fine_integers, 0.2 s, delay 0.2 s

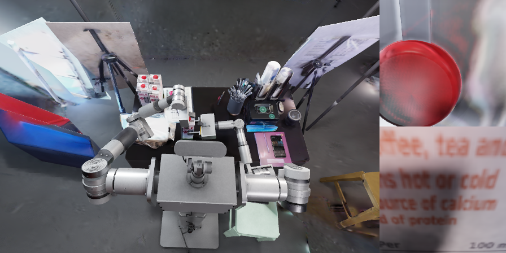R 412 39 163, -5 98 -18, 100 5 0, 64. L 411 56 236, 1 -13 -99, -100 -6 0, 64. Camera -199 33 1310, 48 0 -88, 4 -100 2
41207,3947,16252,-12954,-13690,-10860,6435,41126,5551,23602,22174,-20901,1441,6411

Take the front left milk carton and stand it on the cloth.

41208,3947,16252,-12953,-13686,-10856,5356,41126,5551,23602,22168,-20894,1437,5714
